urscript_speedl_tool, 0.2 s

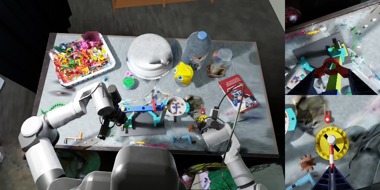R 379 1184 334, 13 88 45, 96 -1 -27, 6. L -102 1061 322, 13 99 -9, -94 15 32, 55. Camera 1326, 2 91 40, 100 -2 0

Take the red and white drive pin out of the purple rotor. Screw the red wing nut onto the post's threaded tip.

speedl(in_tool([-0.018, 0.002, -0.012, 0.00, 0.00, 0.00]), a=5) # right
rq_move(255) # right
speedl(in_tool([-0.023, -0.002, -0.054, -0.01, 0.03, -0.16]), a=5) # left
rq_move(152) # left
